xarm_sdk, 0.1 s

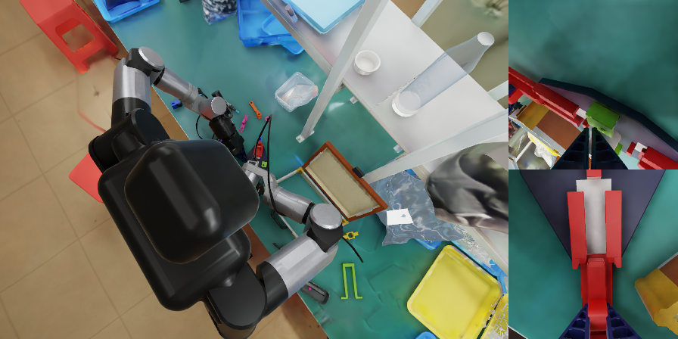R 184 20 34, 10 9 -99, 68 -73 0, 14. L 243 134 34, 0 -73 -69, 65 52 -56, 5. Camera 118 -109 1044, 13 19 -97, 81 -58 0
right.set_servo_cartesian([184.2, 19.8, 34.4, 179.9, -7.5, 42.7])
right.set_gripper_position(115)
left.set_servo_cartesian([243.4, 133.5, 33.8, -141.0, 28.1, 149.7])
left.set_gripper_position(39)

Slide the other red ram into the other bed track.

right.set_servo_cartesian([192.5, 26.7, 34.2, 179.9, -7.8, 42.6])
right.set_gripper_position(74)
left.set_servo_cartesian([240.8, 136.6, 27.9, -141.6, 27.6, 149.6])
left.set_gripper_position(54)
